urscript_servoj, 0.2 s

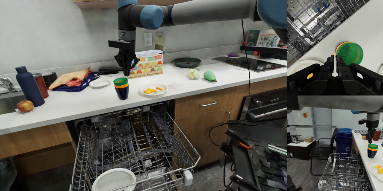R joints -198 -49 51 -100 -88 -110, 808 -120 160, 15 -1 -99, 99 4 15, 6. Camera 444 457 366, 39 -80 -45, -91 -41 -7
servoj([-3.4629, -0.8594, 0.8905, -1.7522, -1.5382, -1.9242])
rq_move(238)

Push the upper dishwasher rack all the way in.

servoj([-3.4552, -0.8824, 0.8752, -1.7258, -1.5495, -1.9257])
rq_move(254)
